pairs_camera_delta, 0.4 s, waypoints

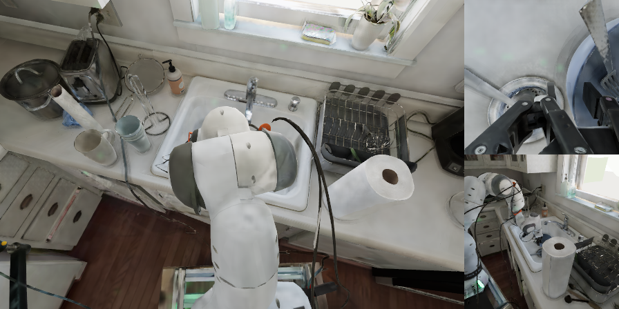R -41 -13 1048, -8 26 96, -31 -92 22, 32. Camera 809, 1 -45 -89

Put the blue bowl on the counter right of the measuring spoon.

position x=-1 y=-1 z=+13 rotation rx=+0.4 ry=-0.1 rz=-0.1 grip=+1
